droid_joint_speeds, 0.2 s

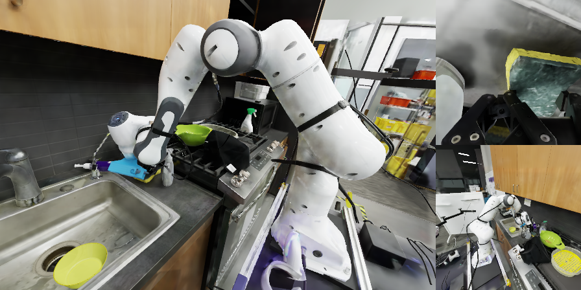R joints 23 43 -16 -107 -35 148 114, 644 15 136, 15 -46 -87, 95 31 1, 50. Camera 64 504 607, 41 -83 -37, -86 -49 14

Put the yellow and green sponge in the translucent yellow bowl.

[0.01, 0.00, -0.01, -0.01, -0.01, 0.01, 0.01, 0.43]
